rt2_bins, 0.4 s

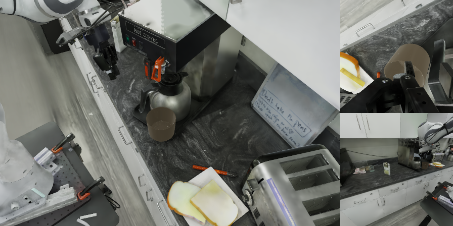R 408 10 238, 1 -48 -88, 69 64 -34, 34. Camera 129 -628 830, 41 50 -77, 77 -63 0

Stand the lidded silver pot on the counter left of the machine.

0 148 134 99 98 104 85 156
